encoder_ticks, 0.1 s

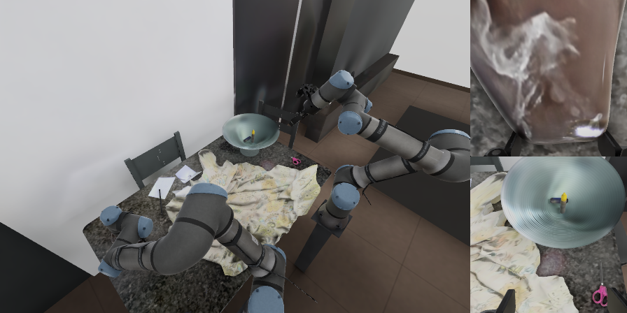R joints -73 -53 -112 -77 82 15, 371 -371 425, 49 1 -87, 0 -100 -1, 87. L joints -60 -123 -95 -51 90 35, 621 510 13, 0 1 -100, -9 -100 0, 74. Camera -23 463 1066, 49 -50 -72, -72 -69 -1
1217,1448,775,1174,2985,2218,87,1366,644,965,1462,3076,2445,74

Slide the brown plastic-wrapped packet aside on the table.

1217,1448,775,1174,2985,2218,88,1359,626,997,1448,3075,2437,75
